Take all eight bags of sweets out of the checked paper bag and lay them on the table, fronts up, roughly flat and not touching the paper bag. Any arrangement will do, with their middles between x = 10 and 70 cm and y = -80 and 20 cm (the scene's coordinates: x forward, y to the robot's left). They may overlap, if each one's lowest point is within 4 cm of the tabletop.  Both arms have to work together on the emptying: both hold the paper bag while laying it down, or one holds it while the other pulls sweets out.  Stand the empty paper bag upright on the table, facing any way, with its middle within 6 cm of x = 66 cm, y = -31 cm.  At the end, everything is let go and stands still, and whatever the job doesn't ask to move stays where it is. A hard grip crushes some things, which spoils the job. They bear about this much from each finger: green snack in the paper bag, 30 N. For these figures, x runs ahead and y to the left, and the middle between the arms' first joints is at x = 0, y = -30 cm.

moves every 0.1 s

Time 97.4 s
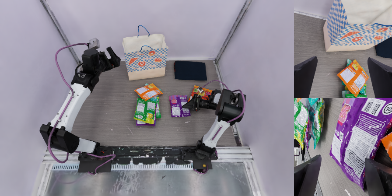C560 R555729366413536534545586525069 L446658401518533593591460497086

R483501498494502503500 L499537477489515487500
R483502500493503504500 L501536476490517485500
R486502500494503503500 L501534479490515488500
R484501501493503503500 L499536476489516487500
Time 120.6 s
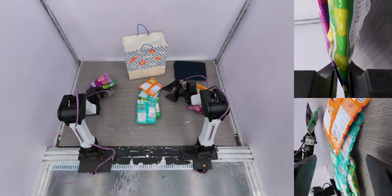C560 R523725395425538555535592483085 L397727405486535593516593467013

R471517508498497506500 L501502498
R467510514499497504500 L500502498
R465502517499497502500 L500502498
R469504514497498501500 L500502498
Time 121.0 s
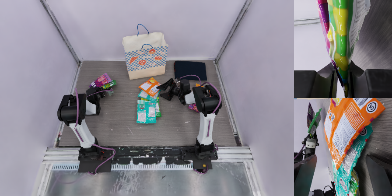C560 R513727400423534554531594486084 L397727405486535593516593467013

R475505511496499501500 L500502498
R485506505495500500500 L500502498
R488508503495500500500 L499501498
R488507502495499500500
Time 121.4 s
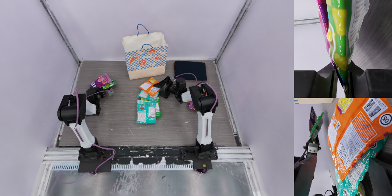C560 R509727404423533555531594486084 L397727404486535592516593467013

R486506502495498500500
R486506501495498500500
R487506499495498500500
R487506498495498500500
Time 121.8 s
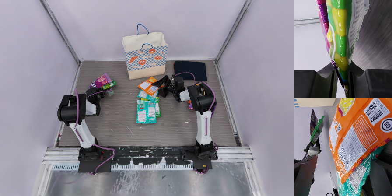C560 R506728406423533555531594486084 L397727404486536592516593467013

R487506498495498500500
R488505498495497500500
R490505497495497500500
R492505495495497500500
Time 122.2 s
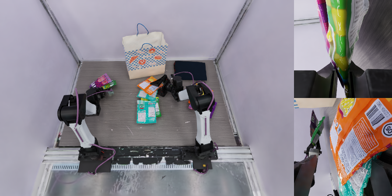C560 R504728408424533555531594486084 L397727404486536592516593467014

R494505494495497500500
R494505493496497500500
R494505493496497500500
R494505493496497500500
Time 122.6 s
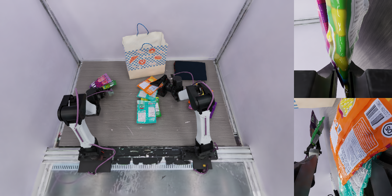C560 R504728408424534555531594485084 L397727404486536592516593467014

R495505494496497500500
R496505494496497500500
R497505494497498500500
R499504494
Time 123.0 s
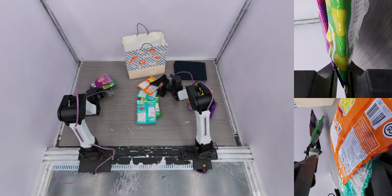C560 R503728407423535554531594484084 L397727404486536592516593467014

R499504495
R500504495
R500504496
R501504498
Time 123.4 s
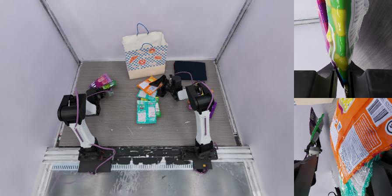C560 R502728407422535552530594483084 L397727404486536592516593467014

R502504498
R502504498
R502504498
R502504498
R502504498
R502504498
R502504498
R502504499
R501504499
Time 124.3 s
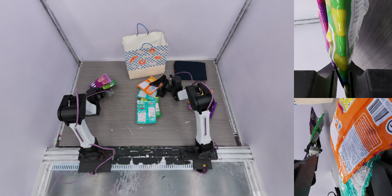C560 R502728406422534552530594484084 L397727404486536592516593466014

R501504499
R501504499
R494503501499500499460 L500497501500500500540
R487503503499500499460 L500495501500500499540
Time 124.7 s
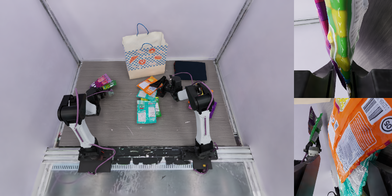C560 R502731405422537551531593481060 L397729403486539591515592463034

R487499505500500500460 L502491486501500499540
R488487509504500501460 L504480476505499498535
R491485511505501501460 L506473472508499498531
R494491508504501500467 L504458478511497495519
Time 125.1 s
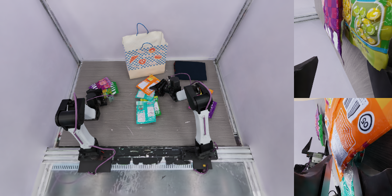C560 R500731405421537550531593480031 L399731393487545588514589457084

R495492508504501500469 L503449484513495491500
R495492508504501500470 L501450486512494489500
R495492507504501500471 L501450490509492484500
R496492507503501500490 L499456493505491481500
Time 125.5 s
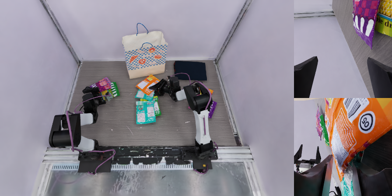C560 R499731405422537550531593481030 L400716388487537592521592466085

R498493506503501500490 L499461496503491480500
R510487501 L498454502504490479500
R521481495 L499450503505490478500
R528477491 L499451502505491479500
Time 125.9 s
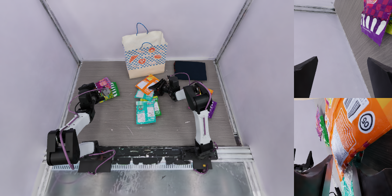C560 R500730405422537551532593480030 L400704386487538592536588469085

R536470486503501500490 L499463502508485465500
R541462483504500501490 L499477503510480451500
R533461484505498502490 L498488504509480450500
R525449484510498502490 L497488505511478445500
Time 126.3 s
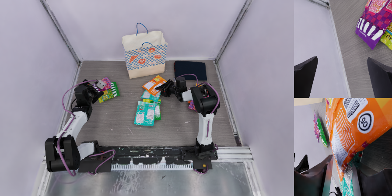C560 R512729403428543554535590475030 L400702384486541590567571478085

R518439485514499502490 L499483508514477442500
R514435486516500503490 L501479511516478445500
R511427492520503502490 L502477513517476439500
R509425498523507501490 L503476513519474434500
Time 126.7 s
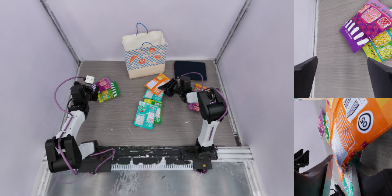C560 R516717398429540558536591481029 L399704383486542589595530501085

R507438500520507501490 L502475513517478445500
R507436502522509500490 L514478511509489457500
R504434502523510499490 L527480508503501468500
R503443501520508499490 L524479508503504478500
